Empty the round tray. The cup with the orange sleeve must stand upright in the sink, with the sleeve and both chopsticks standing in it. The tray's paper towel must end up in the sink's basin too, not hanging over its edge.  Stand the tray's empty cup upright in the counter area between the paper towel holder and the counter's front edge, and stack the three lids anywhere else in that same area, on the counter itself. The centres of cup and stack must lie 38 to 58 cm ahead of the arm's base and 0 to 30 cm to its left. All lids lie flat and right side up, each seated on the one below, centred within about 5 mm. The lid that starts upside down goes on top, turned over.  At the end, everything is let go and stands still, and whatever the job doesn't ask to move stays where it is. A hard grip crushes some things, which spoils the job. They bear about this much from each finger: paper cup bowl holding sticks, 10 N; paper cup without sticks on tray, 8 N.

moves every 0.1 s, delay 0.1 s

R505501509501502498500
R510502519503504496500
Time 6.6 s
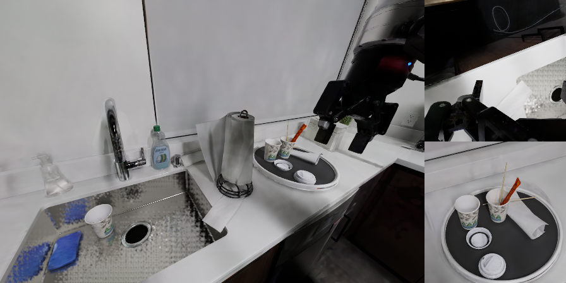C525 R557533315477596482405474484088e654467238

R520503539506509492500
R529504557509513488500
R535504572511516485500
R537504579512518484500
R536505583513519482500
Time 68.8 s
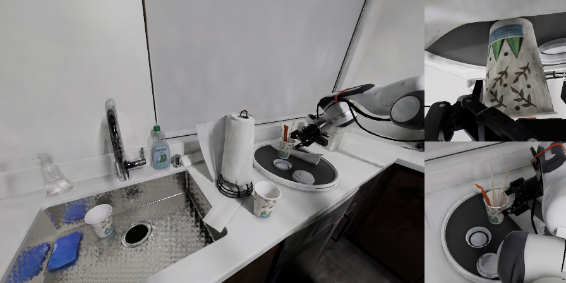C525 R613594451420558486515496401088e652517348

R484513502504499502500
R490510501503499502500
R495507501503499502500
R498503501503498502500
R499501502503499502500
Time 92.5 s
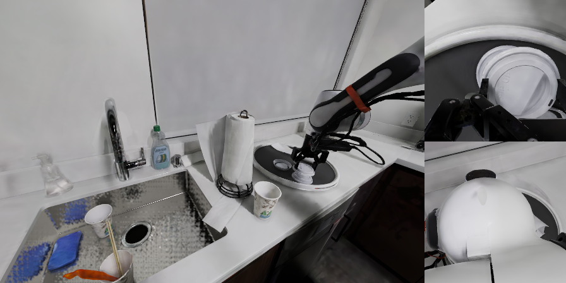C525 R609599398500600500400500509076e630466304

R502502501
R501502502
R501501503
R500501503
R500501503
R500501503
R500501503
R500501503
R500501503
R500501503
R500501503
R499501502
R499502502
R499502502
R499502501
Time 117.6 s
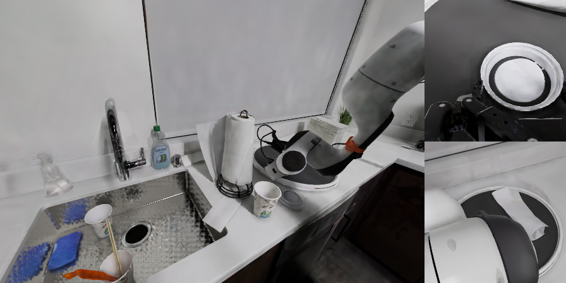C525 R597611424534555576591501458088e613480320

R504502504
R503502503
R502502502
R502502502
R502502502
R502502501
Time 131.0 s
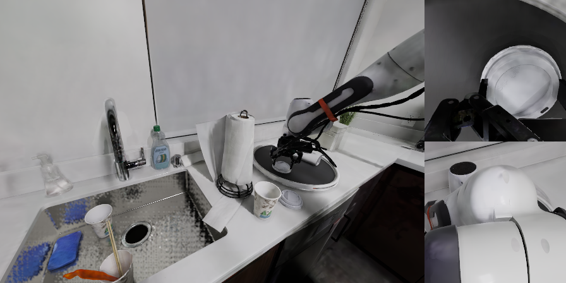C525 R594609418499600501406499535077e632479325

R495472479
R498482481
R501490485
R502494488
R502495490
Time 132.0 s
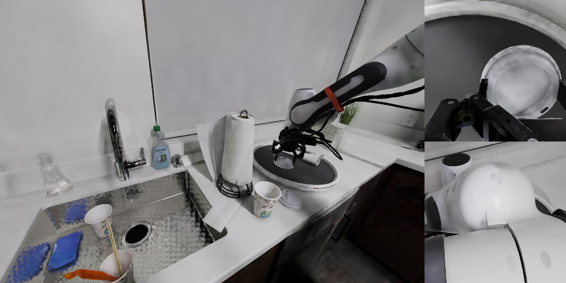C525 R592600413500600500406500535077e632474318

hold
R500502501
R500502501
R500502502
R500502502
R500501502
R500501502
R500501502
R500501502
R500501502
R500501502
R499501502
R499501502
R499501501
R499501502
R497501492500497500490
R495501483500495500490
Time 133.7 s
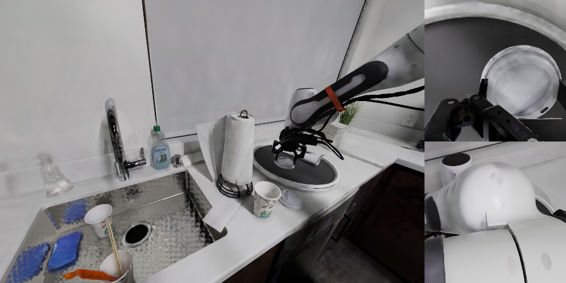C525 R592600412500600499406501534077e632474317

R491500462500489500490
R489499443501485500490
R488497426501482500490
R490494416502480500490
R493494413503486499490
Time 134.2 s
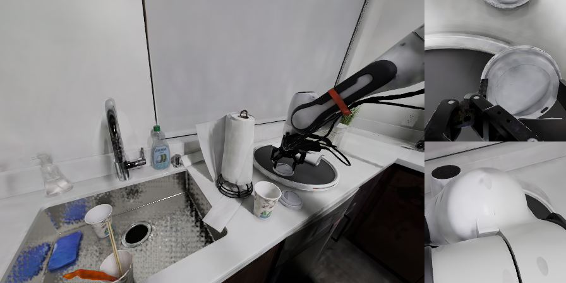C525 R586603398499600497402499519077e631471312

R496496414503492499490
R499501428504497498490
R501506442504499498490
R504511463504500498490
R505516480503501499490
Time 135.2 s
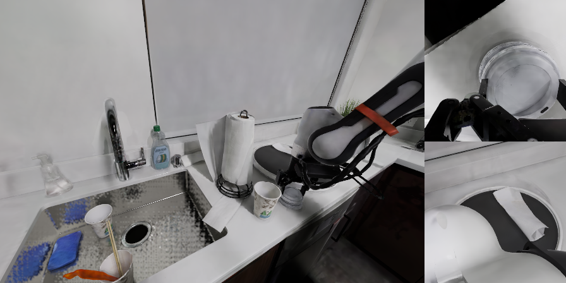C525 R582610368499600498400499507077e628464299

R501507500502502499490
R501503500502502499490
R501501501503502499490
R501500501503502498490
R501500501503501498490
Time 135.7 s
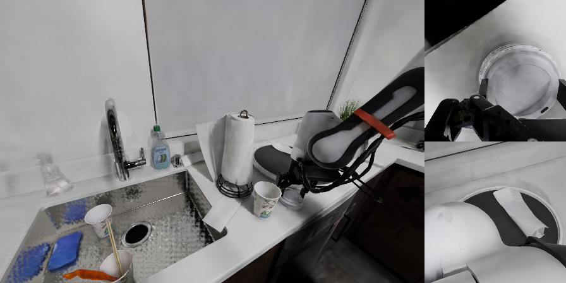C525 R583613368499600498400499508077e628465301

hold
hold
hold
hold
R501498500
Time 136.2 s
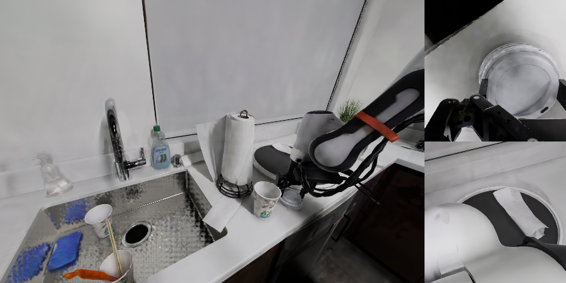C525 R583613368500600500400500509077e628465301

R501498500
R501498500500500500514
R501498500500500500511
R501498500500500500511
R501498499
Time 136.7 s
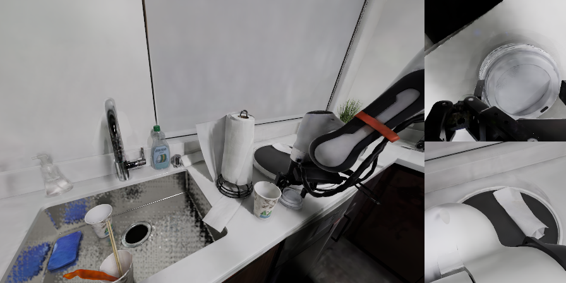C525 R583613368500600500400500509086e628465301

hold
hold
hold
hold
hold
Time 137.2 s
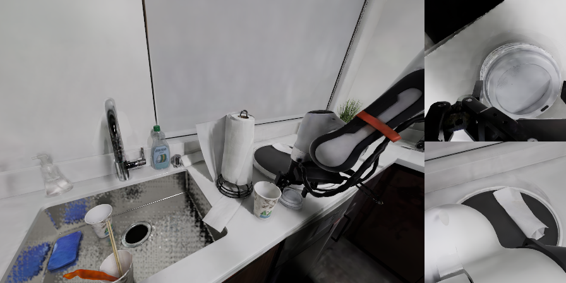C525 R583613368500600500400500509088e628465300

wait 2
R499490500
R499479500
R505465507499498500500
R511455514499495500500
R524451532500490499500
R536451548500486499500
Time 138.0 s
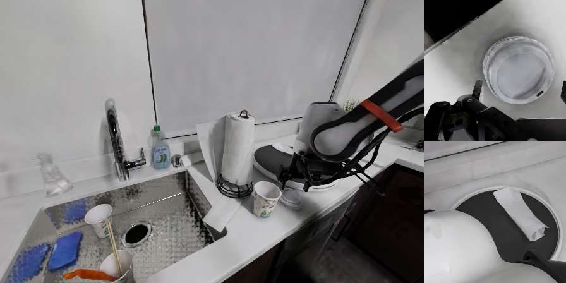C525 R584604370500600500400500508088e629463294

R546457560499483500500
R550463566498482500500
R552474569498481500500
R552483570497481500500
R552494572497480500500
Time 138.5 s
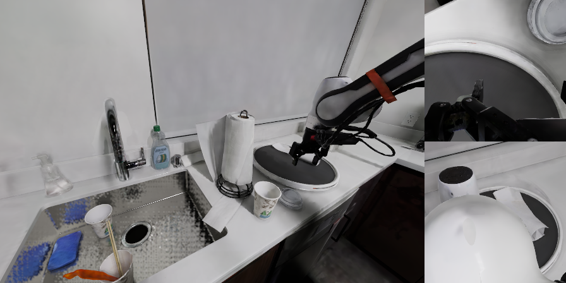C525 R602587390500600503401501489088e633462292

R554503574497480500500
R557509577497480500500
R558512578497480499500
R559513578497480499500
R559514579497480499500
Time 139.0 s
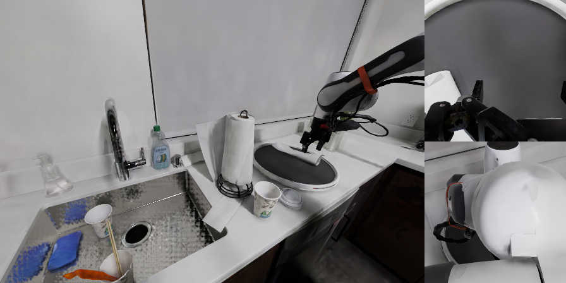C525 R622584414499600503406500467088e638467306

R557514576497481499500
R556514574497482499500
R546514561497485499500
R537514550498488499500
R523513534498492499500
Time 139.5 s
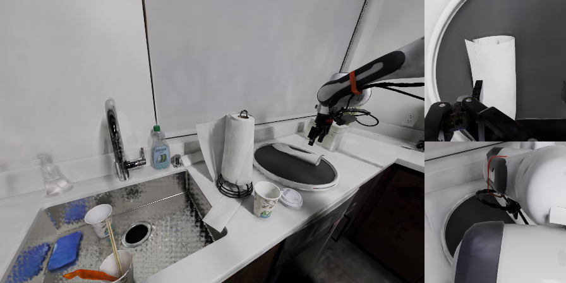C525 R641584436499600502414500449088e644477322

R514512522498495499500
R508511513498497499500
R507510508498497498500
R507510506498498498500
R506510505498498498500
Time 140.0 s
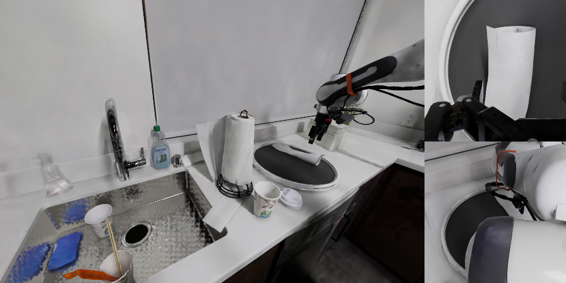C525 R644585442499600502416500445088e646481327

R505510505
R503508504
R501504502
R500501501
R500498499
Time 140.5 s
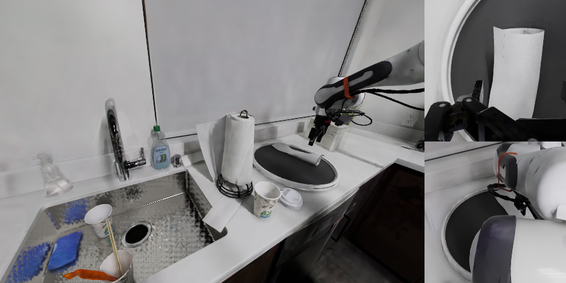C525 R645588444501600500417501444088e647484329

R500497499
R500498498
R500498498
R500499497
R500499497
R500499497
R501499497
R500499497
R500499497
R500499497
R500499497
R501500498
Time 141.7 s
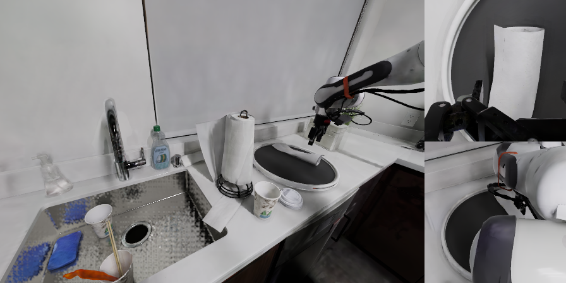C525 R645588444501600500417501444088e647484329

R501500498
hold
hold
hold
hold
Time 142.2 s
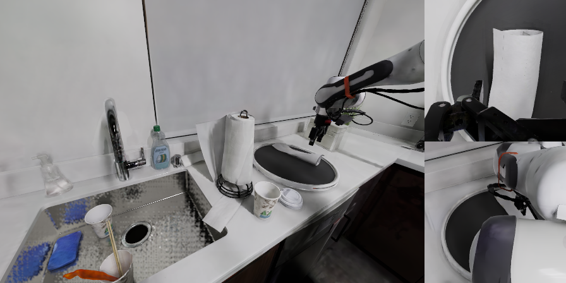C525 R645588443501600500417501444088e647484329

hold
R496508505
R493515508500501501500
R488529512500503501500
R484541518500505501500
R485549520501505500500
R487552520501504500500
R493546519502503499500
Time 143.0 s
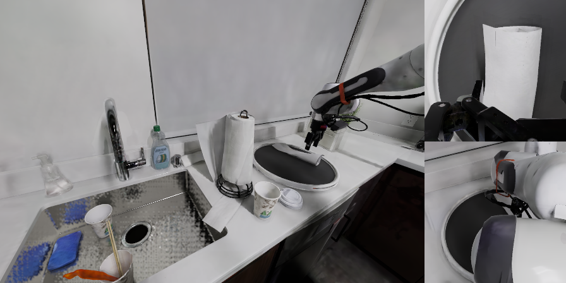C525 R642597443499600499416498445088e646487332

R498539517502503498500
R501532516502503498500
R501527515502502498500
R501519514502502498500
R500513514502502498500
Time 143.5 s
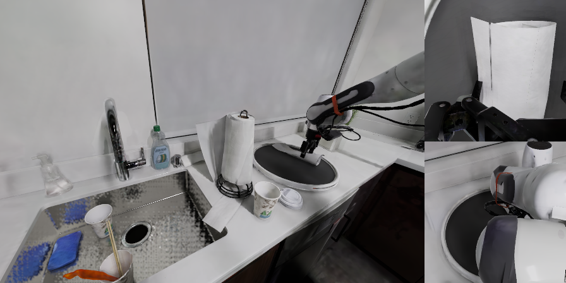C525 R640609444498600499416498446088e647493336

R500508513501502498460
R500506513501502497460
R500506512501502497460
R500507511501502497460
R500509509500501498460
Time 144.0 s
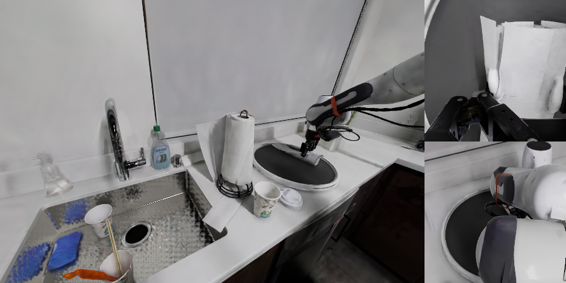C525 R641609446499600500416499446061e646493337

R500510505500501499460
R501512502499501500460
R501512500499501500460
R501512500499501500460
R501512499499501500460
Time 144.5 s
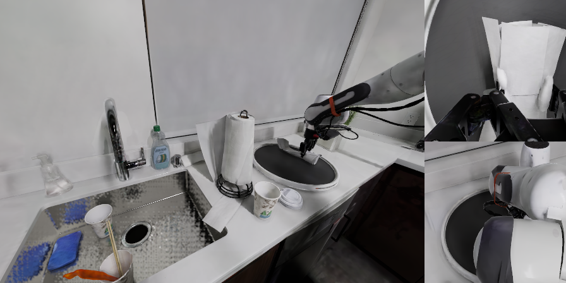C525 R640609448500600501416500446046e646494338

R501512499
R501512499
R501512499
R501512499
R501503499
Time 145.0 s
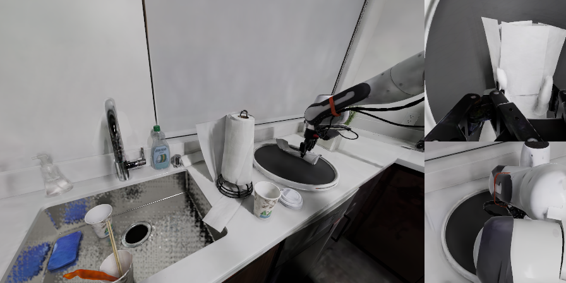C525 R640609448500600501416500446046e646494338

R501494499
R501480496
R501467491
R500455480
R499446470498501500460
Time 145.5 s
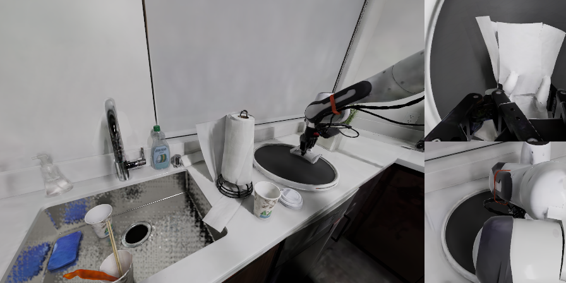C525 R641605449500600502416501446041e645492336

R498451466498501500460
R498459463498501501461
R498474469498502502461
R498487475498502502490
R499495481498502502490
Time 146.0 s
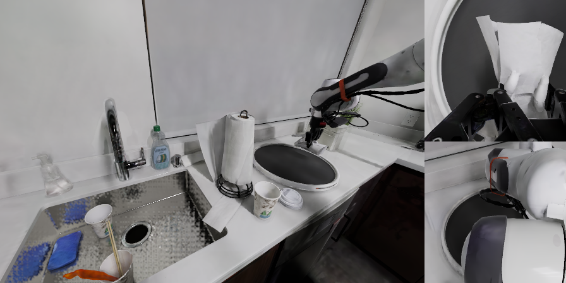C525 R641590443502600502416503446039e644483329

R499499486498501502490
R499498488498501502490
R499497490
R499496491
R499496493
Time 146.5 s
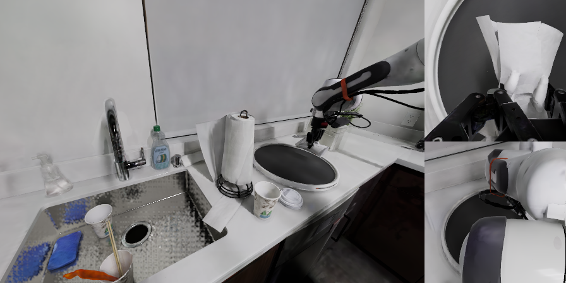C525 R641590440501600500415501447039e644482328

R499497496
R498498498
hold
hold
R500501501
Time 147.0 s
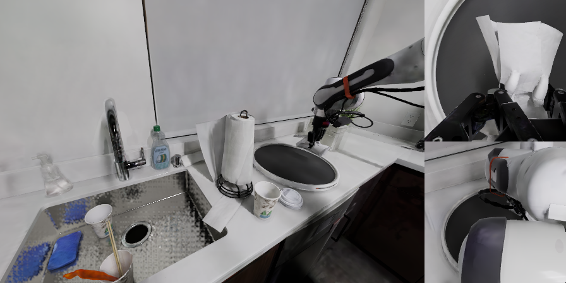C525 R640589438500600500415500448038e644481326

R501501502
R501501502
R501501502
R500501502
R500501502
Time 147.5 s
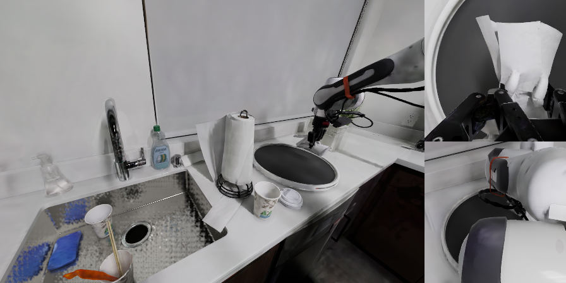C525 R640589438500600500415500447038e644480326

R500501502
R500501502
R500501502
R500501502
R500501502
R500501502
R500501502
R500501502
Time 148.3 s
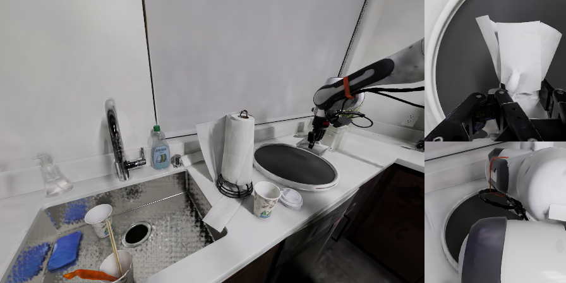C525 R640589438500600500415500447037e644481326

R500501502
R500500502501500500464
R500500502501500500464
R500500501501500500464
hold
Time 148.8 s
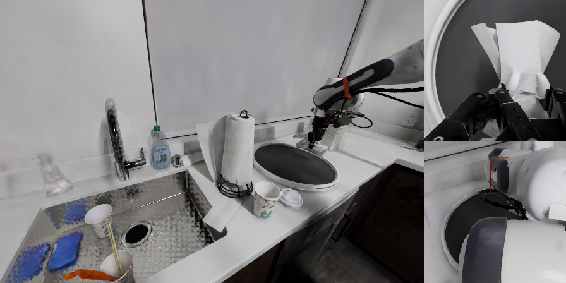C525 R640589438500600500415500447036e644481326

hold
hold
hold
hold
hold
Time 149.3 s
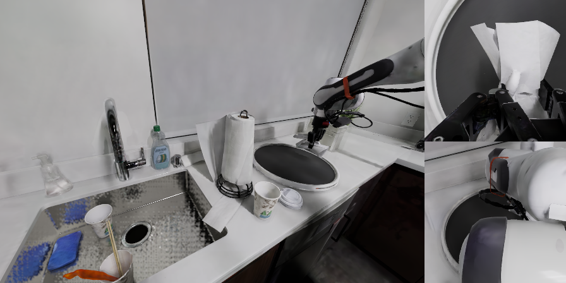C525 R640589439500600500415500447036e644481326

hold
hold
hold
hold
hold
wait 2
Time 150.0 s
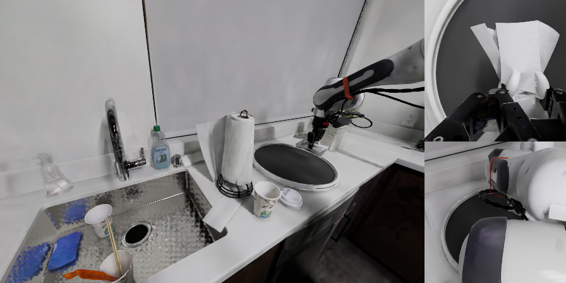C525 R640589439500600500415500447036e644481326

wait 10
R495495491500491500490
R490491482500482500490
R479483462500465500490
R471476446500451500490
R465470430500439500490
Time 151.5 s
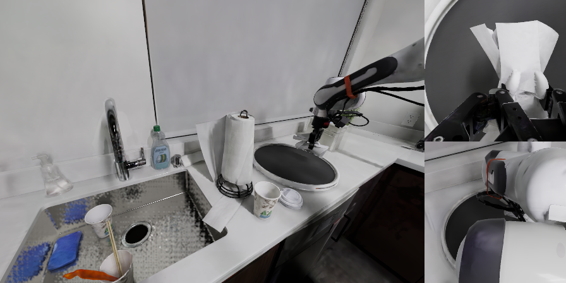C525 R637588434500600500429500430036e644477322

R463466421500432499490
R462465416501428499490
R462466415502426499490
R459470418502426499490
R458472422502426498490
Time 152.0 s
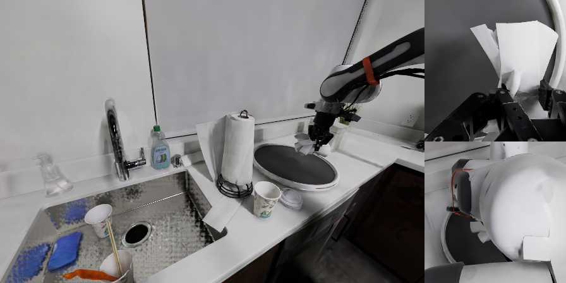C525 R620577409498600499509499400035e638465301

R452476427503441498490
R446478430502456499490
R439482434502475499490
R435484438501488499490
R431487442501496499490
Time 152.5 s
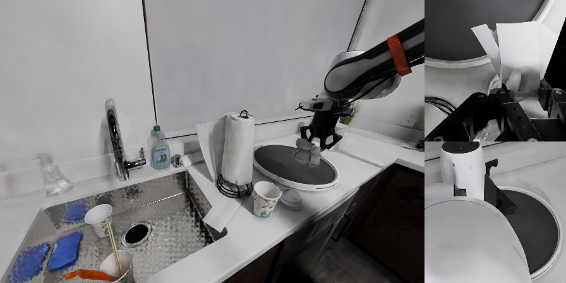C525 R600571384499600500566501425035e631459278

R428490446
R426492449500504499490
R424493451500505499490
R422495454499505500490
R420496456499505500490
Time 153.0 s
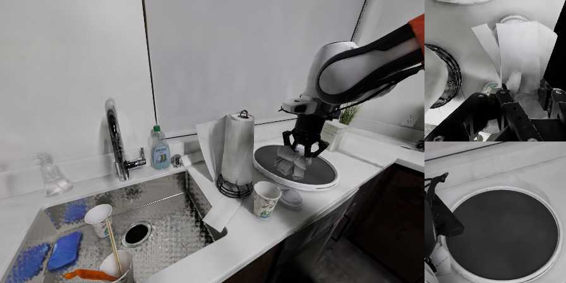C525 R573570364500600501568501426035e627459267

R416498462499506500490
R411500467499506501490
R406506475498511502490
R404510481498516502490
R401516488497521503490
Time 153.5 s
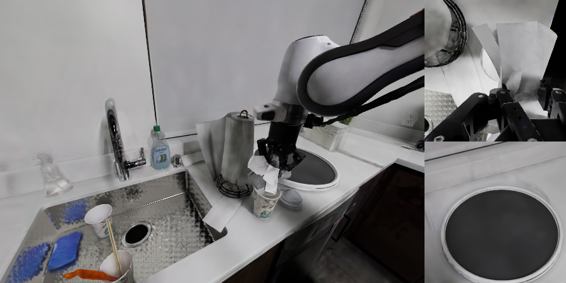C525 R546571348501600502562501422035e624460270

R398520492497523504490
R396525496496524505490
R395528499495524505490
R395532502495525504490
R397536505496525503490
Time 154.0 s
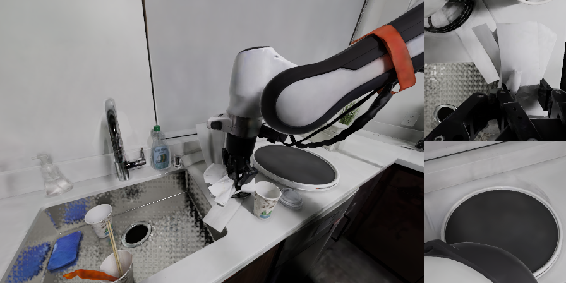C525 R514578342499600503541503409035e616467296

R401541510498523503490
R405545514501521503490
R409549520506517504490
R412552525509515505490
R419559527511513506490
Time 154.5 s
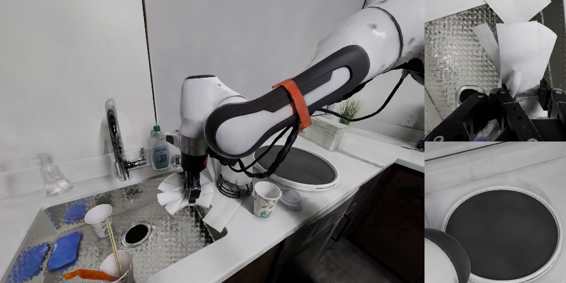C525 R483592342492600504520505402035e597485313

R425565527512512507490
R441571524510509505490
R455574521507507503490
R470575517504505502490
R479576516503504501490
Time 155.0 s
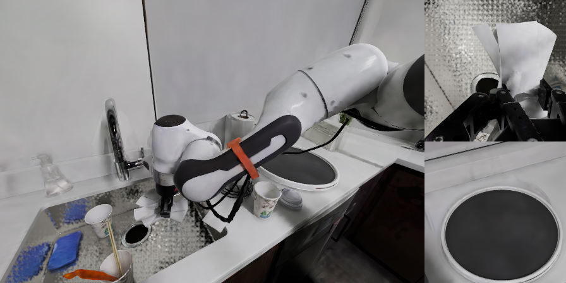C525 R463615347487598513511514402035e580506314

R485574514504504501490
R488572512504504500490
R489562509504503500490
R489552508504503500490
R490541508504503501490
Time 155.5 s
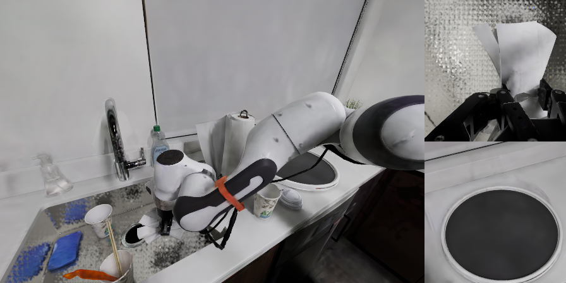C525 R461640349487598512510514401034e573523315

R491535508504503500490
R493525508505502500490
R493517508505502500490
R494511507505502500490
R495507507504502500490
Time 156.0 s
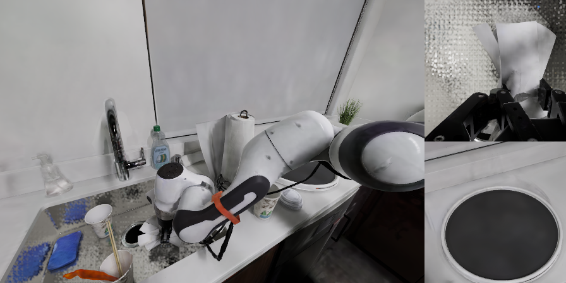C525 R460648349486598513509514401034e571531315

R496506507504502499490
R497507506504502499490
R498508504503502499490
R499507502502502499490
R500504501
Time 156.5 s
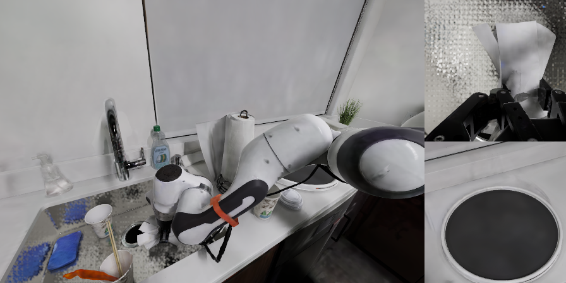C525 R458649350486598516508517402034e571533314

R502502501
R503501501
R503501501
R503501500
R503501500
